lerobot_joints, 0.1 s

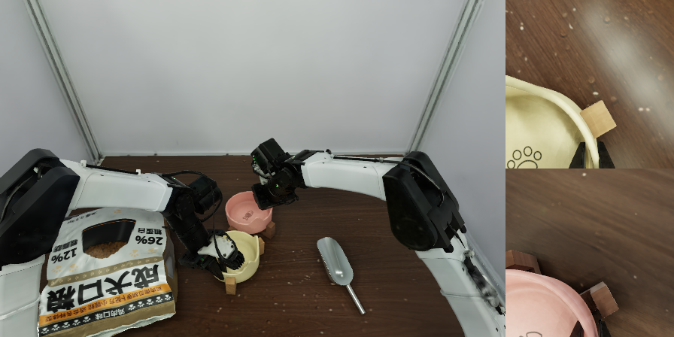R joints 42 136 112 -34 8 16, 450 -26 61, 48 24 -85, 41 -91 -3, 13. L joints -41 115 75 -43 32 83, 233 83 43, -28 -47 -84, -83 56 -4, 10. Camera -161 9 669, 78 0 -63, -1 -100 0
{"right_j1.pos": 42.2, "right_j2.pos": 136.5, "right_j3.pos": 111.9, "right_j4.pos": -34.0, "right_j5.pos": 8.1, "right_j6.pos": 16.2, "right_grip.pos": 14, "left_j1.pos": -40.6, "left_j2.pos": 115.3, "left_j3.pos": 75.0, "left_j4.pos": -43.3, "left_j5.pos": 32.1, "left_j6.pos": 82.6, "left_grip.pos": 10}

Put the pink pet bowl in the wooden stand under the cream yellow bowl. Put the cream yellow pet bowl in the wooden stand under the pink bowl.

{"right_j1.pos": 41.7, "right_j2.pos": 132.8, "right_j3.pos": 118.2, "right_j4.pos": -40.2, "right_j5.pos": 6.4, "right_j6.pos": 14.5, "right_grip.pos": 0, "left_j1.pos": -40.4, "left_j2.pos": 114.9, "left_j3.pos": 74.4, "left_j4.pos": -42.1, "left_j5.pos": 32.5, "left_j6.pos": 82.1, "left_grip.pos": 0}
